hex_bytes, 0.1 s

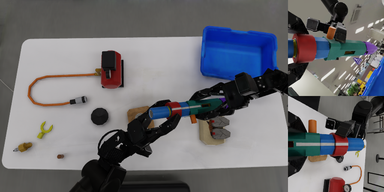R 163 647 138, -78 61 -16, -20 0 98, 46. L 86 609 126, 79 -32 52, -35 47 81, 56. Camera 849, -1 96 27, 100 1 0

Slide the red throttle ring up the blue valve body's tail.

800800800800800800A9B8008008008008008008A9
